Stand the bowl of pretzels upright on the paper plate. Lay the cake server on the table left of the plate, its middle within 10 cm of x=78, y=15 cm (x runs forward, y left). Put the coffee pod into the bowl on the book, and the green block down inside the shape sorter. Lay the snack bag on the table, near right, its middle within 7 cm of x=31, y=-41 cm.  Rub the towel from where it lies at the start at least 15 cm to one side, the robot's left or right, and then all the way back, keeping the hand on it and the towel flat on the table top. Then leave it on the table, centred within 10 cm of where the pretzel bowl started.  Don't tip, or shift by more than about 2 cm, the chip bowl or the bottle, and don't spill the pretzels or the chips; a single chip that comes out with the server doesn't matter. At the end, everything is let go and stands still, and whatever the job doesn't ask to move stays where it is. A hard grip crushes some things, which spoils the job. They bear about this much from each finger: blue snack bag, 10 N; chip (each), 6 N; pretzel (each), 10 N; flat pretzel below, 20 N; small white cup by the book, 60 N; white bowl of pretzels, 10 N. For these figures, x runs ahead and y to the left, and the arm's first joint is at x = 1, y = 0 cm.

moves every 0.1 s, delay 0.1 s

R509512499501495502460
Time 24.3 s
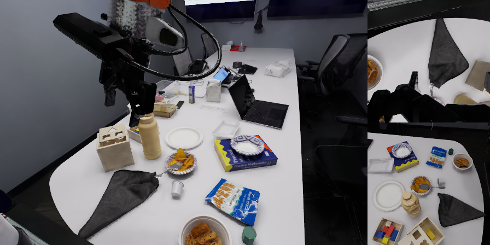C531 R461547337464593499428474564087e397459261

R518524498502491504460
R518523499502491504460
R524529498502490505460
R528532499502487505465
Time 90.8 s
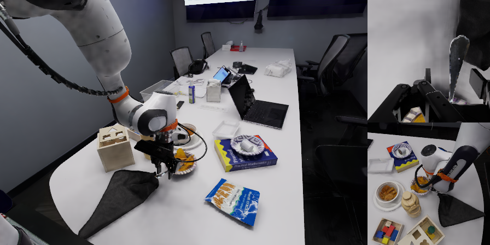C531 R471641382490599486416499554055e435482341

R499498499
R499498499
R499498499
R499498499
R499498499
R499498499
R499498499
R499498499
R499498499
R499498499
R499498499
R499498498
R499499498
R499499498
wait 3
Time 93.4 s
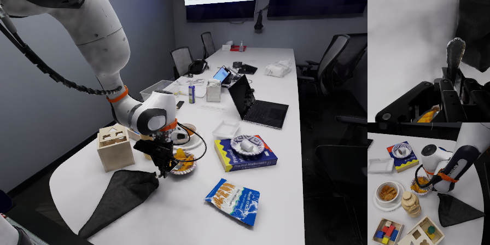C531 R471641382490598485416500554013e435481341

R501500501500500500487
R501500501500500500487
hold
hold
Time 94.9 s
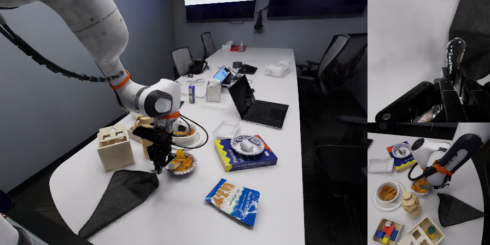C531 R466629376478592467416499554013e432477337

R488461479
R489457482
R491455486
R493467490
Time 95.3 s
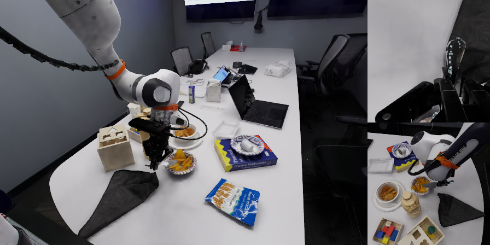C531 R464619372476590464416499554013e430472332

R495481492
R496493493
R497500494
R498502495
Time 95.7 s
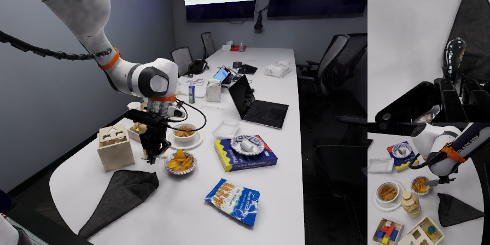C531 R463612371476590464416499554013e427467326

R498502496
R499502498
hold
hold
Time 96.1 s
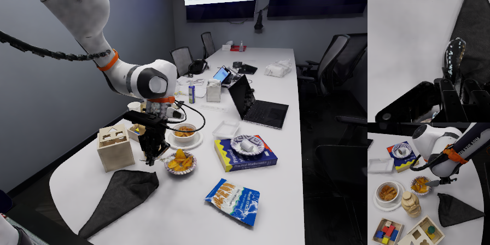C531 R462612369476590463416500554013e427467326

R502500501
hold
hold
hold
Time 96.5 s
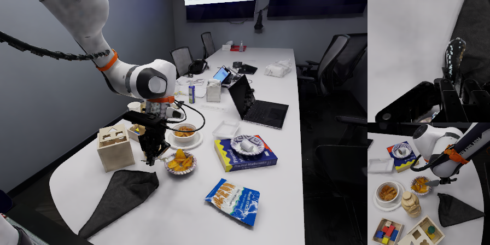C531 R462612370477590464416500554013e427467326

hold
hold
R505500514502498499490
R511500529503497499490
R510499528503496500490
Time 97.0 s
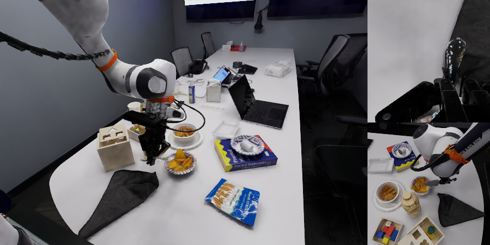C531 R463612371478591465416500554013e427467326

R514500536503495500490
R516504541502494501490
R519506548502493501490
R515508540501494502490
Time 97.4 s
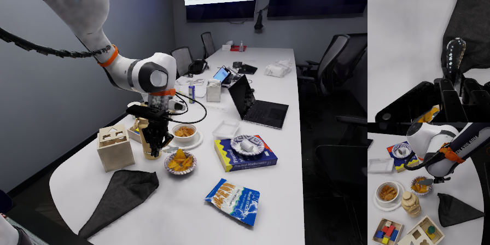C531 R467610380482593469414500551013e427468328

R515508541501493503490
R516508542501493503490
R518507547501492503490
R514507539500493503490
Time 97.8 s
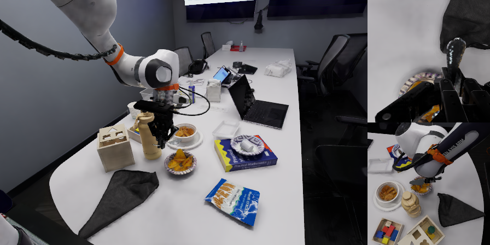C531 R471610391485595471412500547013e429472333

R513508541501493504490
R513509543501493504490
R514508549501493503490
R511509541501494504490
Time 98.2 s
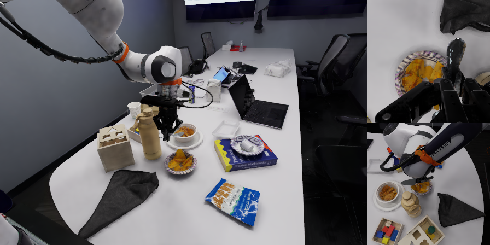C531 R476609402487596473410500543013e430477338

R509510542501494504490
R508511544501493504490
R508511550502492504490
R506511542501493504490
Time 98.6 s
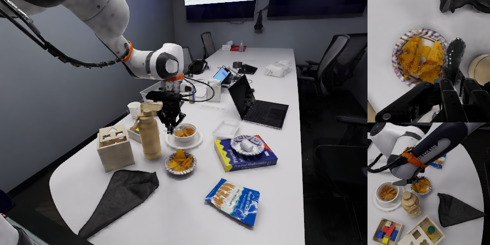C531 R479609414490596476408500539013e432482343

R504512543501493504490
R502513545502493504490
R501513550502492504490
R500513541502493504490
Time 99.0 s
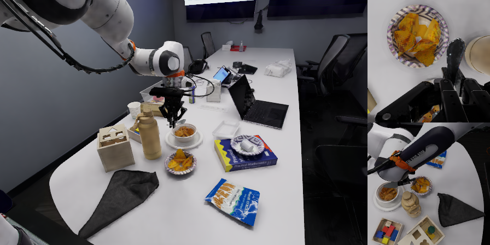C531 R480609428492597479406499534013e434489348

R497515542502492504490
R495516544502492503490
R492516549502491503490
R493516541501492503490
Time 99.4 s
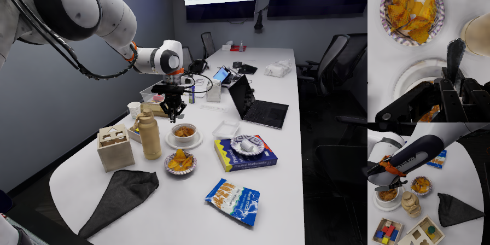C531 R480609438493598482405498530013e434495352

R488520539501492503490
R484523539502492503490
R479526541502491502490
R482524532501492502490
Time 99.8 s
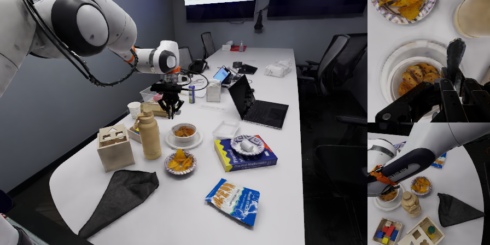C531 R476611450494599485403498525013e434503356

R478526529501492502490
R476527525501493502490
R476528522501493503490
R478527520501494502490
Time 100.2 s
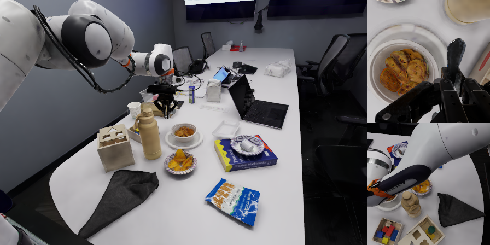C531 R470615458496599488402498519013e432510360

R483524516501495502490
R486523514501495502490
R488521511501496502490
R490520510501496502490
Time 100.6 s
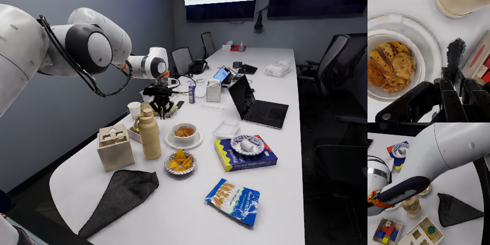C531 R464618462496599489401498516013e430514362

R490519508501497502490
R491519508501497502490
R491519507501497502490
R491519507501497502490
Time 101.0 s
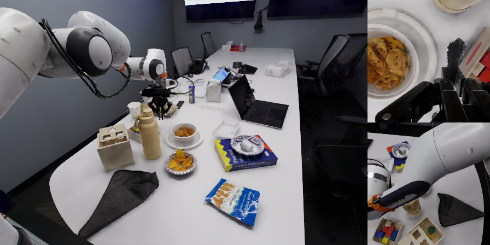C531 R462620464496599490401498514013e429515363

R491518506501497502490
R494517504500497502490
R496515502500498502490
R497514502
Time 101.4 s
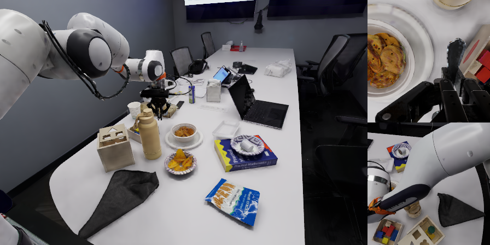C531 R460621466497600491401498513013e428516363

R498514501
R498514501
R498513501
R499509501
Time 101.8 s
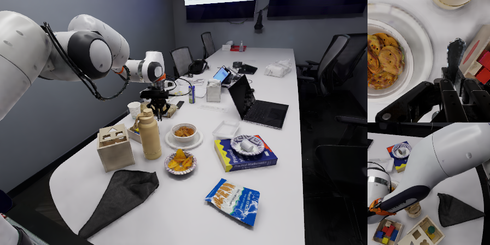C531 R459623466496599490401498513012e428517363

R500504501
hold
R501498501
R500497500
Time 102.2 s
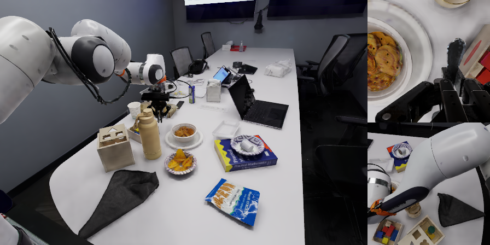C531 R460625466495599491401497512012e429519364

R498499499
R497500498
R498500497
R498500497
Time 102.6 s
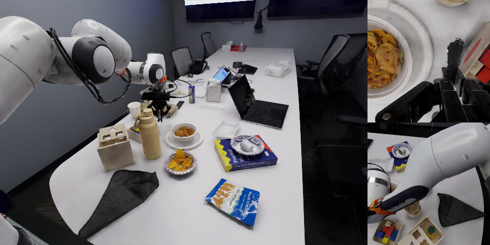C531 R460625467495600491401496511012e429520363

R499500497
R499500498
R499500498
hold
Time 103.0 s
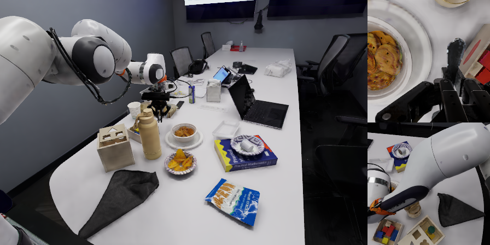C531 R459625466495599491401496511012e429520364

hold
R499511499
R498522498
R498534498499500501490
R498539501
R499534505
R500529508
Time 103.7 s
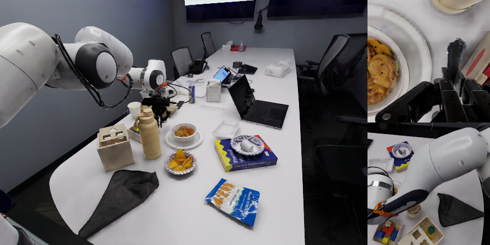C531 R459633463494599487401495512012e429524364

R501523510503500501490
R501519511504500501490
R501516511504500501490
R501514510504500501490
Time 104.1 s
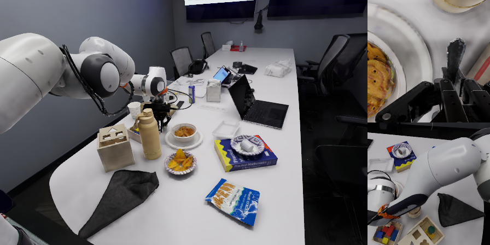C531 R458640463494599487401495511012e429529365

R501513510503500501490
R501511510503500501490
R502510509503500501490
R502511508
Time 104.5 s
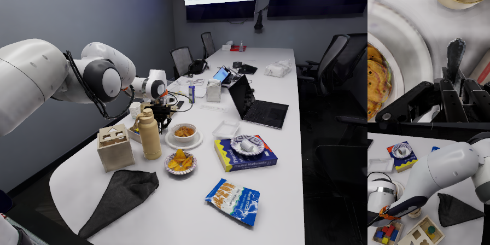C531 R458643464494599488401495511012e429533365

R502509507
R501507507
R501504507
R501503506502500501514
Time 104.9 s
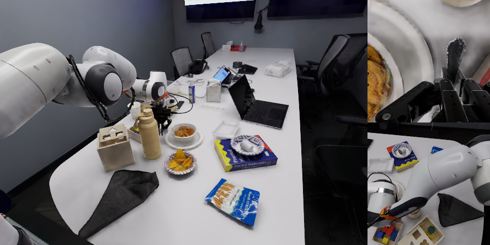C531 R458645464494599488401495511012e430535365

R501503506502500501514
R501502505502500501513
R501502503501500500505
hold
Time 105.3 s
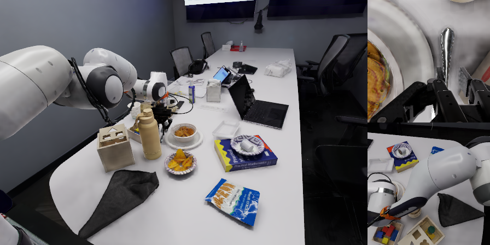C531 R459646465493599489401494511026e430537365

hold
hold
hold
hold
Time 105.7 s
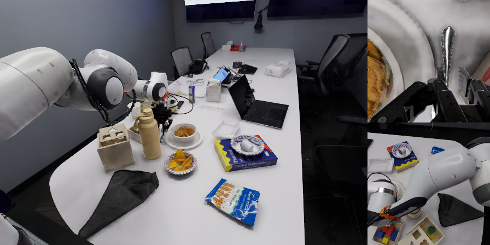C531 R459646466493599490401494511026e430537365

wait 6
R499485500
R499471500
R500452499
R500438496
R503428488
R506423480497501501500
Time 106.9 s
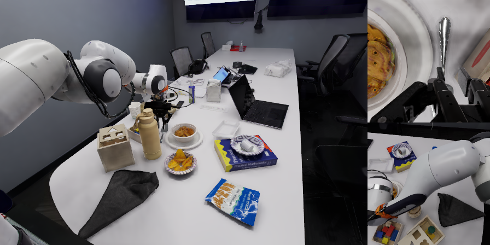C531 R459635469494600493401494511026e430531365

R517439469497502501500
R527456459497504501500
R534473453496506501500
R537486451497506500500
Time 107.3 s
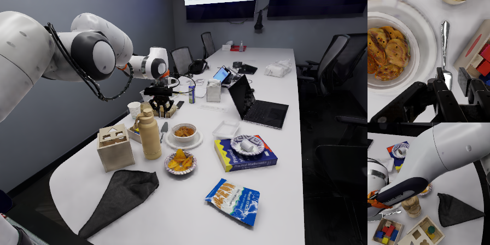C531 R465617466494600493401495513026e431516362

R536494453499506500500
R534497455500505500500
R522497464500504501500
R521496464500504501500
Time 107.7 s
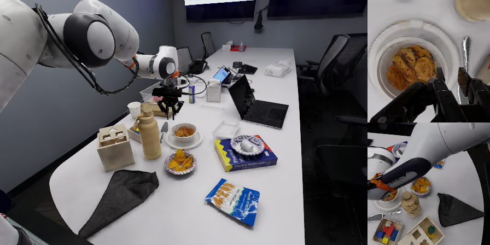C531 R477616455495600492402496519026e435508358

R521495463500505500500
R526495459500505500500
R520495465500504500500
R520495462501504501500
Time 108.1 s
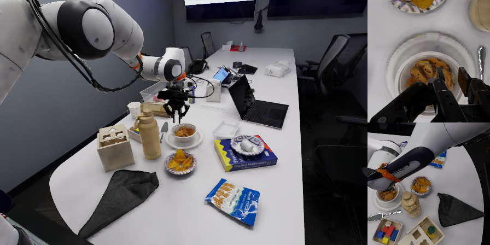C531 R485617447495600492403497523026e437503355

R520495460501504501500
R522496456501505500500
R516495463501504500500
R515496461501504500500
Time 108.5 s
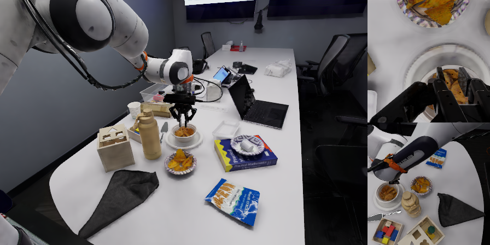C531 R493618438495600493404498527026e440499351

R515496459501504501500
R517497454502505500500
R513496462502504501500
R513496459501504500500
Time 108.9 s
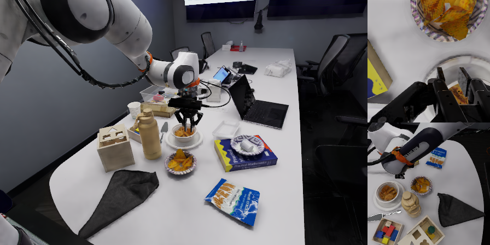C531 R499619429496600493405498531026e442495348

R513496458501504500500
R516496454501505500500
R511496462502504500500
R512496461502504500500
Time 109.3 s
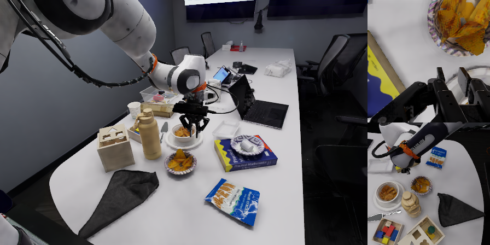C531 R505620418496600494406499535026e443491344

R513496459502504500500
R515496455502505500500
R511495463502504501500
R512495462502504501500
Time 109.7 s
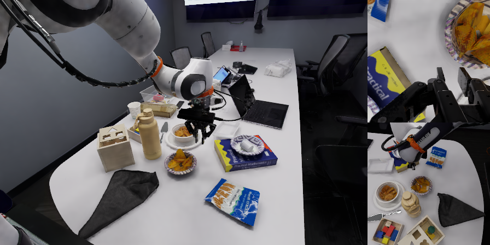C531 R511621408497600495408499539026e445489341

R513496461502504500500
R516497456502505500500
R511496464502504500500
R512496463502504500500
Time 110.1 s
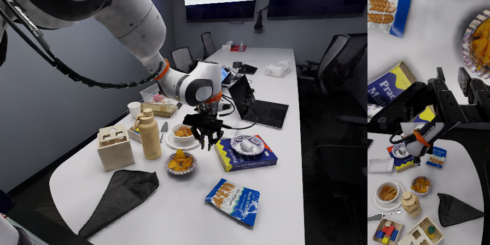C531 R517622398497600496410499543026e447487337

R513496462502504500500
R516496458502505499500
R512496466502504500500
R512496464502504500500
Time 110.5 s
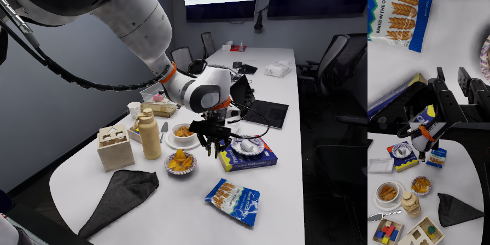C531 R522623387497600496411499547026e450485334

R513496463502504500500
R516496458502505499500
R512495466502504499500
R513496465502504499500
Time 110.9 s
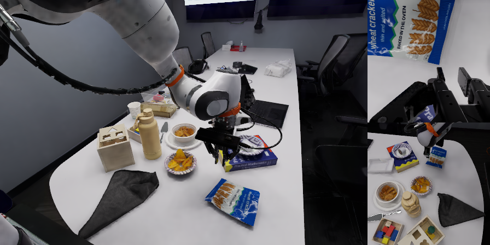C531 R529625376498600497414500551026e452485331

R513496464502504500500
R516497459502505500500
R512496467502504500500
R511504469502504499500
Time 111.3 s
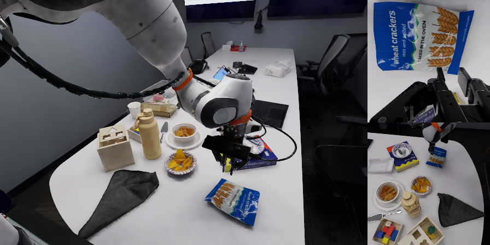C531 R534625367498600497416500554026e455484328

R509510474502504499500
R508515477502504499500
R508517479502504499500
R507515484502503499500
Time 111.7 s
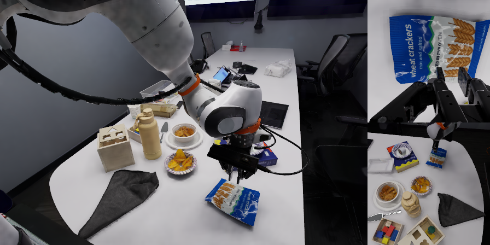C531 R537628359499600498418500557026e457485326

R504515490502503500500
R502513496
R501512499
R502511501502501499500
